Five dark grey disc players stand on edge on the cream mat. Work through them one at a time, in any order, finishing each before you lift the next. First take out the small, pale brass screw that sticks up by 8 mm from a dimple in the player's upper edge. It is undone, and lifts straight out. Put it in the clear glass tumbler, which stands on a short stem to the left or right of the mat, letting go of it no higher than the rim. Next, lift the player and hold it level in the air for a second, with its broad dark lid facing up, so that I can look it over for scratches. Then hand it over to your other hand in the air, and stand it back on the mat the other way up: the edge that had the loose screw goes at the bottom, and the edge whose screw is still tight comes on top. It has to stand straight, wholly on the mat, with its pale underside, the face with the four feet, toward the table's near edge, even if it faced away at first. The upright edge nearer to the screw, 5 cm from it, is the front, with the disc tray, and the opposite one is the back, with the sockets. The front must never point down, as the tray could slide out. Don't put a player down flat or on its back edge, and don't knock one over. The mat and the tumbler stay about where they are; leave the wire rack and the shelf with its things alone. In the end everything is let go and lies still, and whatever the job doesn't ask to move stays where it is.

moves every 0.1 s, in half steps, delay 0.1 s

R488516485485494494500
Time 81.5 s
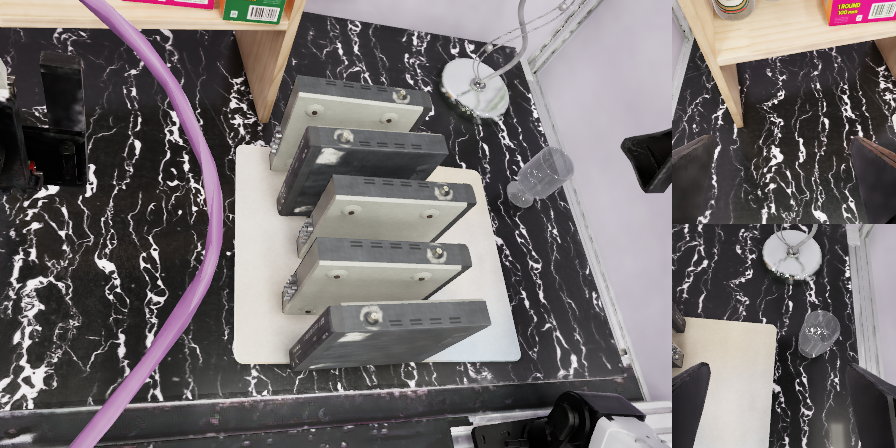C558 R620588340494532595599489510087 L461591319488519597599501512087

R475532469471490487500
R428542444452470481500
R385540427440452477500
R355540410430438476500
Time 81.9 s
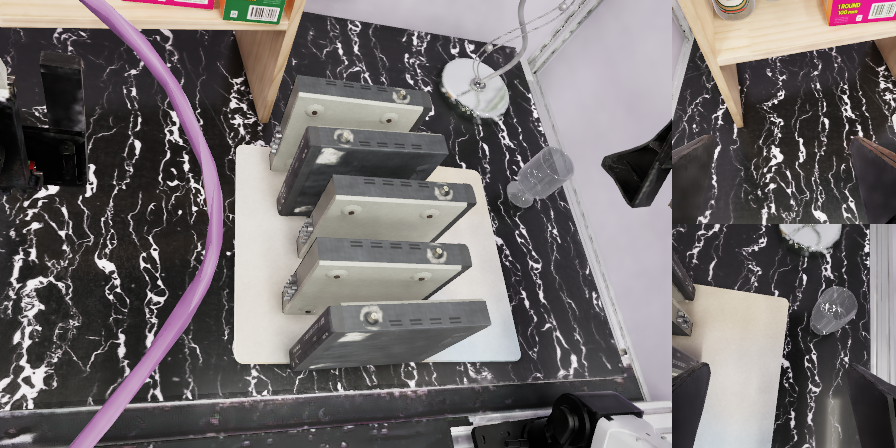C558 R612593336487546588597487522087 L461591319488519597599501512087

R350550397422436473500
R355554393423442471500
R359552392427448470500
R397540414447464474500
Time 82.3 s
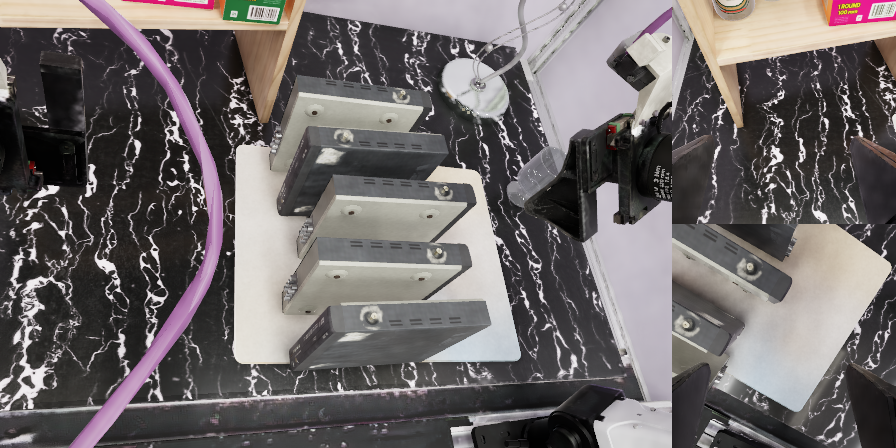C558 R585599324465575556578490562087 L461591319488519597599501512087

R431526436464476480500
R474508461481490490500
R494494477492498497500
R502490486
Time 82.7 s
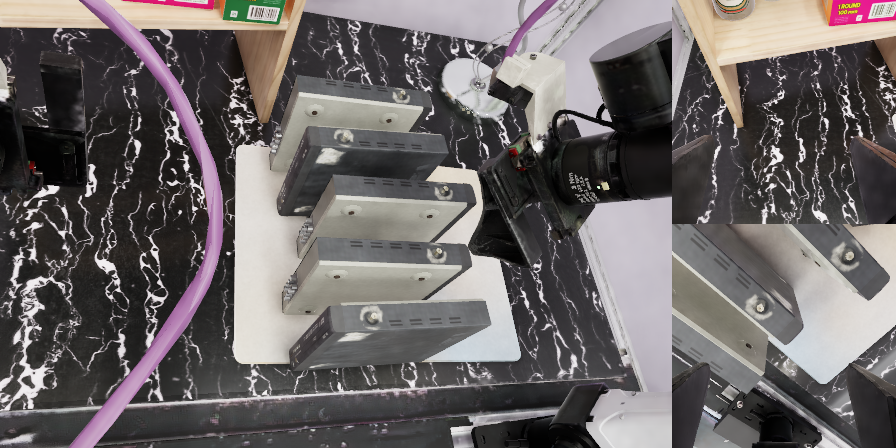C558 R573605316468588535567495574087 L461591319488519597599501512087

R501488488
R499488490
R499488490
R499488492
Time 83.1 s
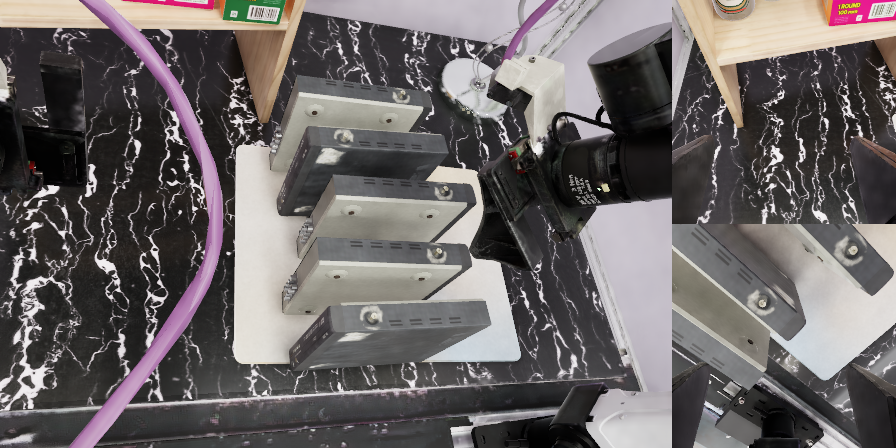C558 R573605315469589534567495574087 L461591319488519597599501512087

R500490496
R500494498
hold
hold
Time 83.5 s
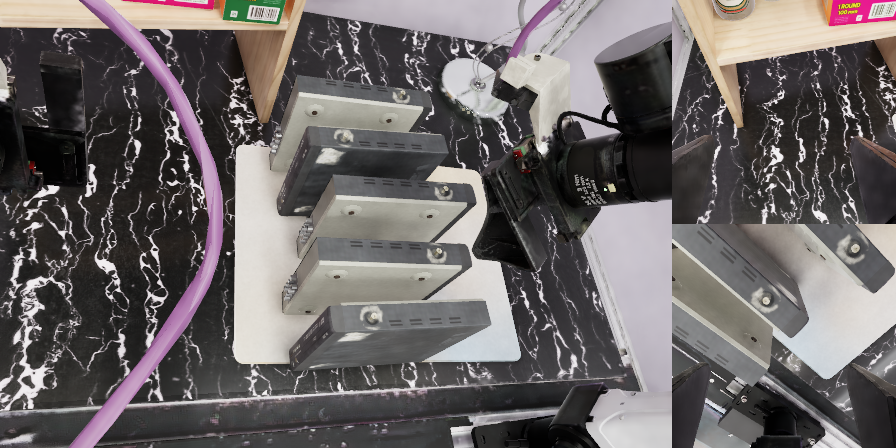C558 R573604314468588534568496574087 L461591319488519597599501512087

hold
R479506512511498513460
R455514525521496524460
R456538515523494527460
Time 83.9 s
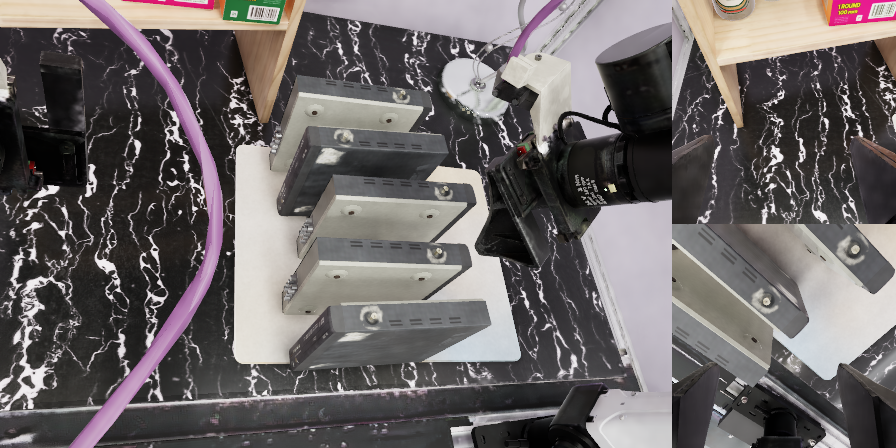C558 R572604315467587536568496574062 L461591319488519597599501512087

R461554506523492527473
R469562509513494513478
R472560515502496502490
R473538523
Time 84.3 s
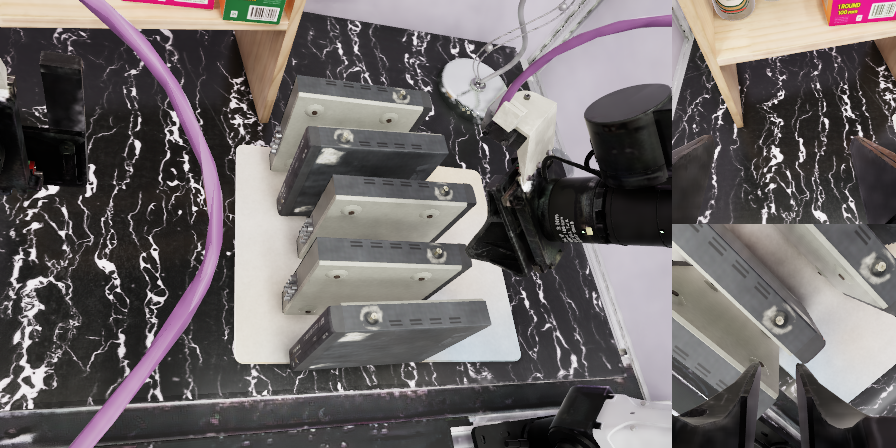C558 R570612313459582540565496576023 L461591319488519597599501512087

R478532520
R487526513
R491520509
R493520507
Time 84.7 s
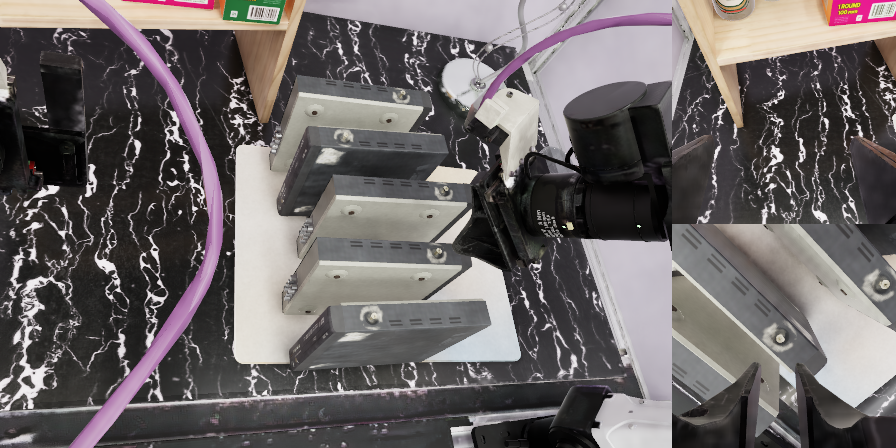C558 R568614315459582540565496576022 L461591319488519597599501512087

R493522507
R493518507
R495512506
R496506504
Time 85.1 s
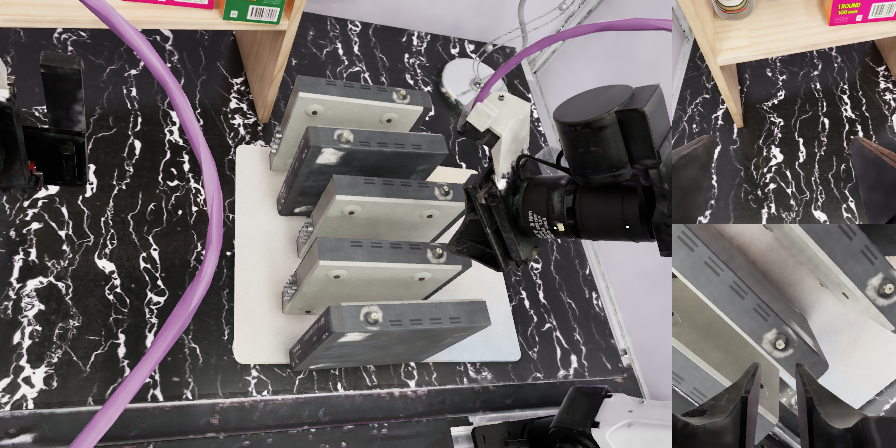C558 R567616315459583539565496576022 L461591319488519597599501512087

hold
hold
hold
hold
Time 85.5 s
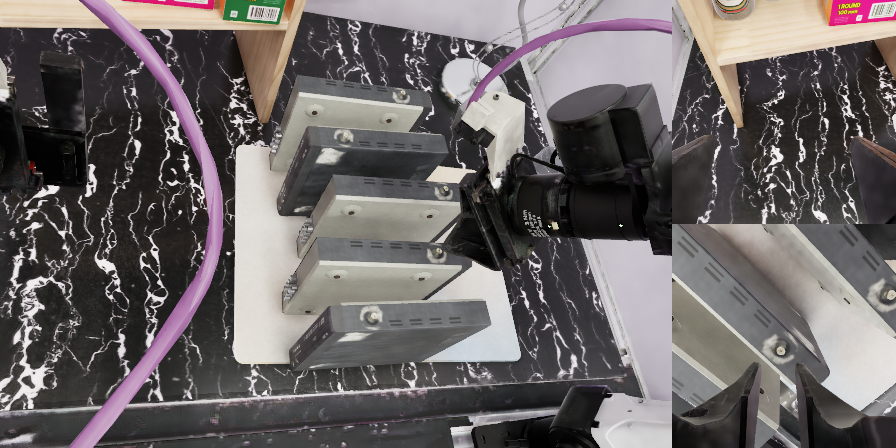C558 R567616315459582539565496576022 L461591319488519597599501512087

hold
R504518498496500496500
R504536498493502491500
R504544498491502489500
R502542500491500489500
R500532502493502491500
R500526502495502491500
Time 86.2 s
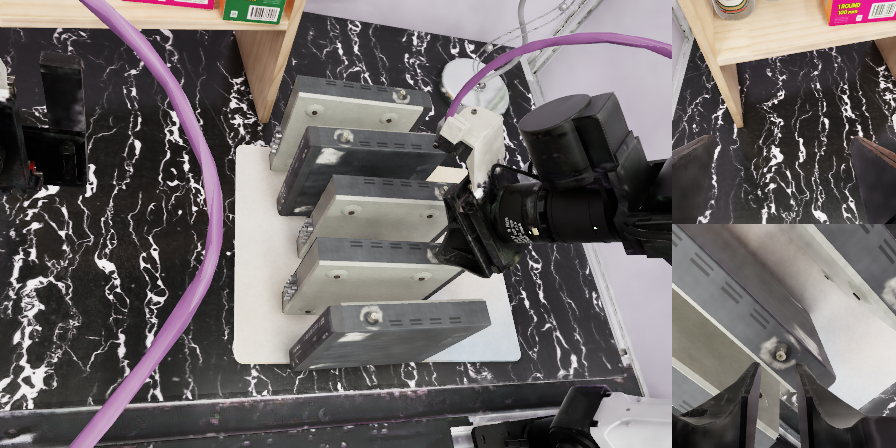C558 R567623315464586535564496576022 L461591319488519597599501512087

R500524502495500493500
R502524502495502491500
R502516502497502494500
R502512500
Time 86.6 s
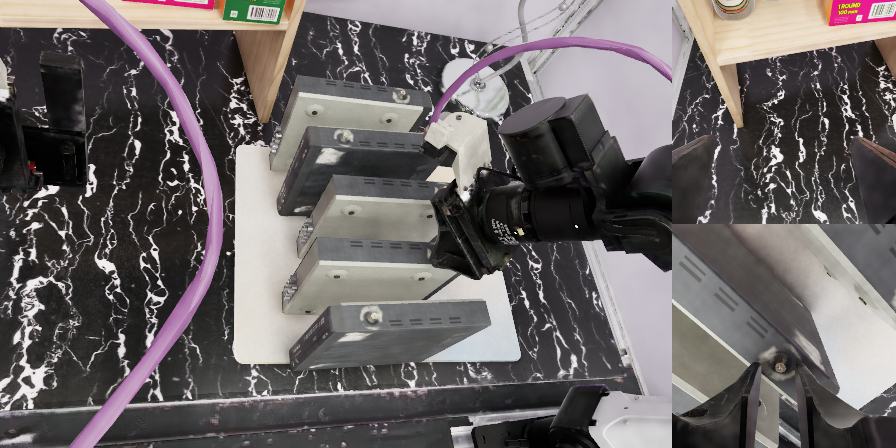C558 R567626315466588533564496576022 L461591319488519597599501512087

R504512500496502496500
R506512499496502496500
R506512499497502494500
R504512496497500494500
R506510497497502494478 L502504498498502502500
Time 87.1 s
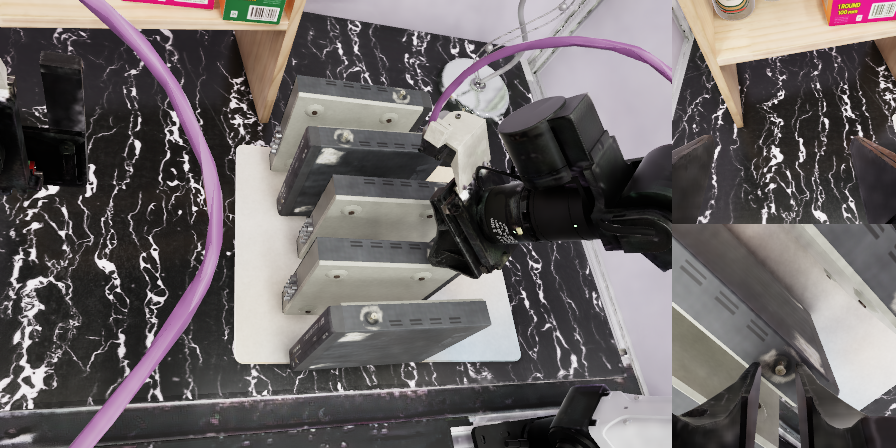C558 R567626315466588534564496576022 L461591319488519597599501512087

R506508499496502496478 L504508496494502503500
R506510497496502496488 L534516498483518512490
R506510497496502496500 L563522499472534521490
R504482496502500502500 L619522501462562530481
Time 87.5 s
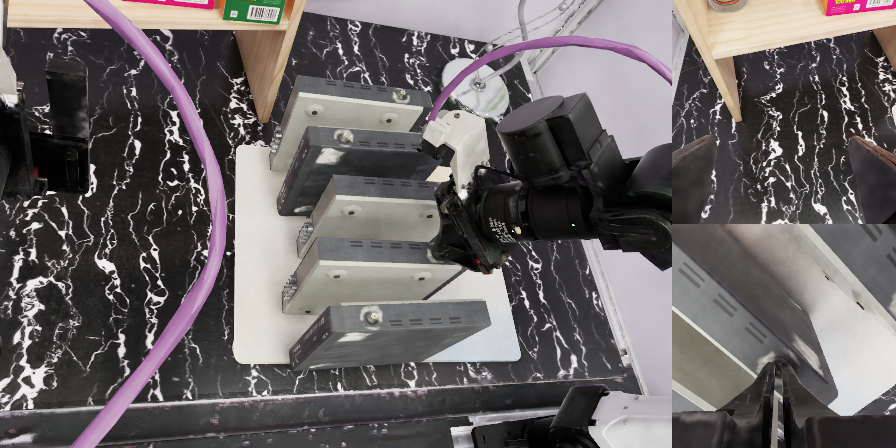C558 R567626316466588534564495576005 L463594319492524597600504508081

R502454500509500511500 L655512499458580536487
R506424499516502520496 L684510492456594537481
R510392499521502528496 L693518483454600535489
R536388516521514528496 L692526473452598535493
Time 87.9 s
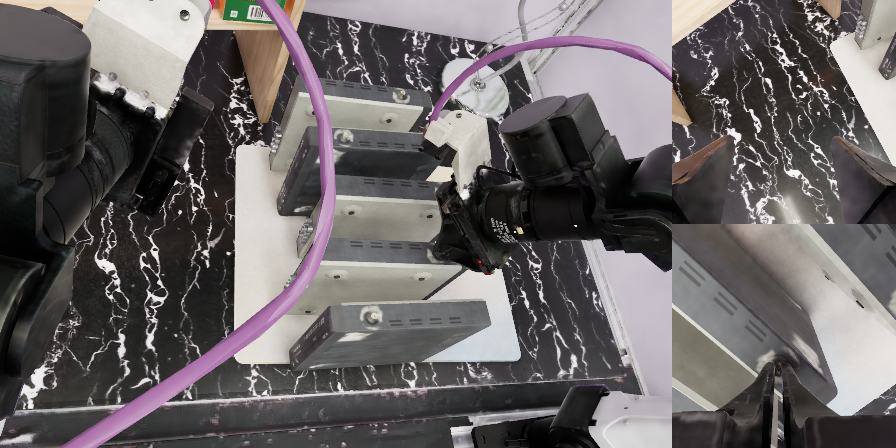C558 R567624316465587535564495576005 L488597321524546585592516465059

R562400537515526524496 L691532467452596533500
R604438578509548513496 L690528457457592529500
R627466605502562504496 L686526454459590526500
R643478624502568504496 L680530451461584524500
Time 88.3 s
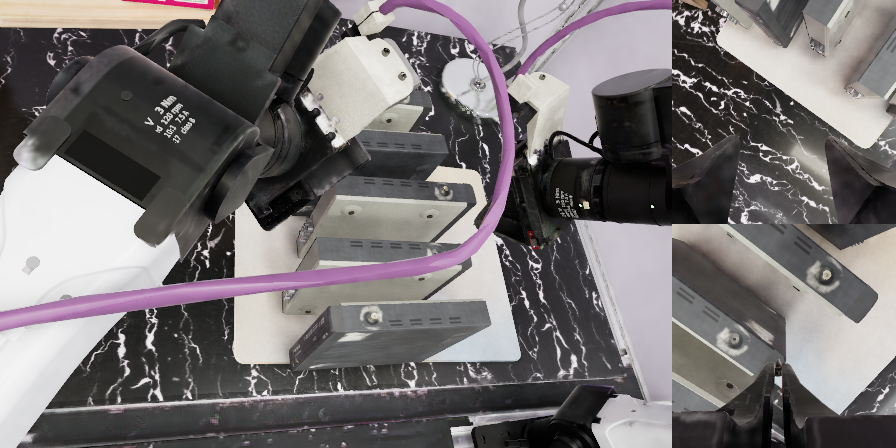C558 R578614324465581547578497563005 L520604320549571551560515422056

R644480633506568505496 L676534451463580522500
R645484631509566507496 L655550461470566521500
R644484633513564507496 L636564469476554521500
R646486637517562508496 L581570473482534520500
